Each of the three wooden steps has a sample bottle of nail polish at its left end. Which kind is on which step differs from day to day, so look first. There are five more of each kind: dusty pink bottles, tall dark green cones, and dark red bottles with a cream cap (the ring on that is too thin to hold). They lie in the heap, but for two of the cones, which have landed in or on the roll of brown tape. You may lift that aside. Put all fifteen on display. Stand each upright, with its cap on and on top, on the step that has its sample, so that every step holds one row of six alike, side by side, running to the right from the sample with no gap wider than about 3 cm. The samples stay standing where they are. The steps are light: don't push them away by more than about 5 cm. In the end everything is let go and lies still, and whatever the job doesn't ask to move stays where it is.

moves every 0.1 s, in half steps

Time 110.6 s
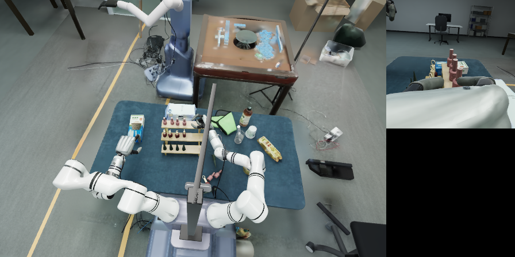C558 R504777435403519514513492599022e584734346 L428758387544579542486460590027e385691321

R592554403514472473505
R586562400512474473500
R582568402508474473500
R578572402506474474500
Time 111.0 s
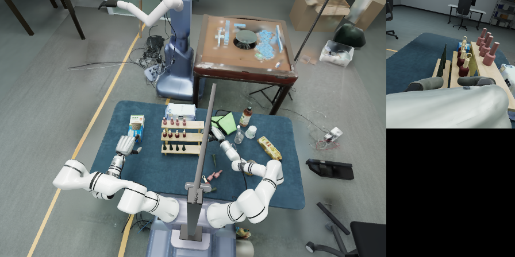C558 R521788416406534498492483598023e602734335 L428758387544579542486460590027e385691321

R577576404506476474500
R577578404506476474500
R581576408506476474500
R583576408504476474500
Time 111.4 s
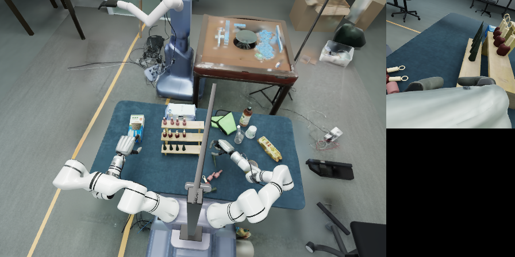C558 R536803397414549484473483595023e609732328 L428758387544579542486460590027e385691321

R583576408504474476500
R583576410504474476500
R570574421504476478500
R557570430503478484500
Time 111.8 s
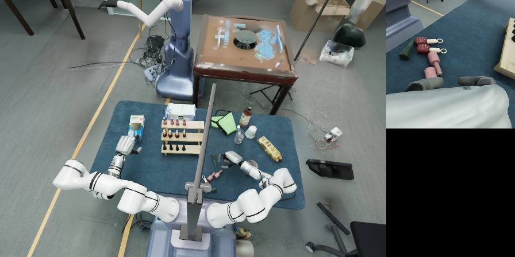C558 R551817380426561472455487588023e611733325 L428758387544579542486460590027e385691321

R531552456503486490500
R514538477500494494500
R499516492
R498508496
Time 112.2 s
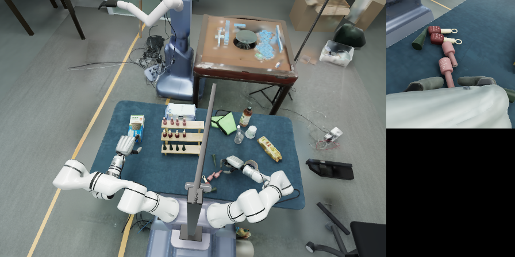C558 R554823376430564469451488586023e609738324 L428758387544579542486460590027e385691321

hold
hold
R496512500
R490524497
R488534495
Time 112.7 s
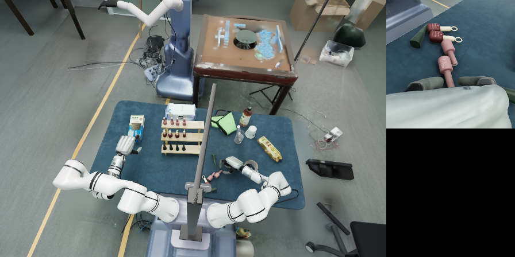C558 R553826376430564469451488586023e607741323 L428758387544579542486460590027e385691321

R488536495
R490526495
R492516495
R498508498502500500474
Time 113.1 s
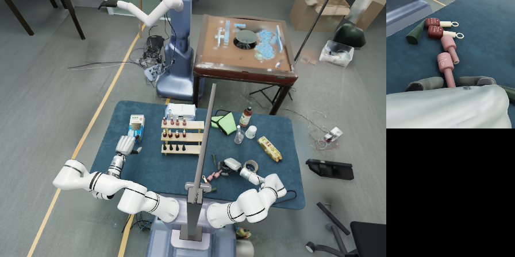C558 R551831375430564469451488586018e604746323 L428758387544579542486460590027e385691321

R500504500500500500474
R500500500500498500491
R500500500500498500491
R498500500500500500491
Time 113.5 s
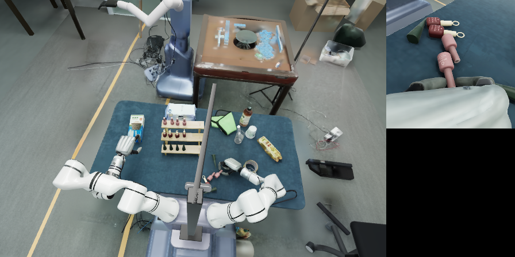C558 R552831375430564469450487586013e603746323 L428758387544579542486460590027e385691321

R496500500
hold
hold
hold
R502490502
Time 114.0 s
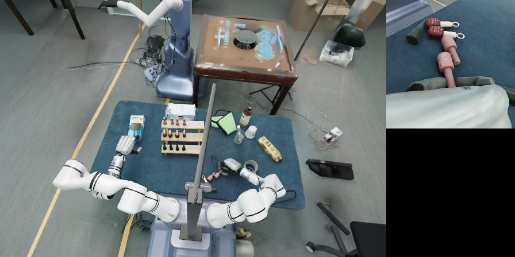C558 R551831375430564469450488586013e604745323 L428758387544579542486460590027e385691321

R500482500
R489456515504502498491
R478436530508504495491
R457420561517506485491
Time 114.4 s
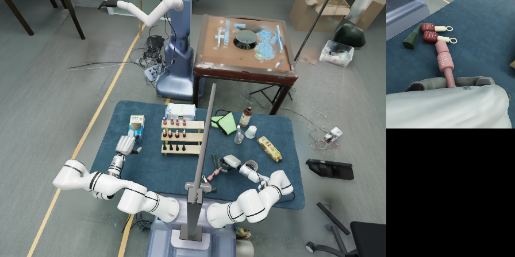C558 R549823379434570474451486586013e609737324 L428758387544579542486460590027e385691321

R444422576526508478491
R432416583528508478491
R432418581526508478491
R432418581526508476491
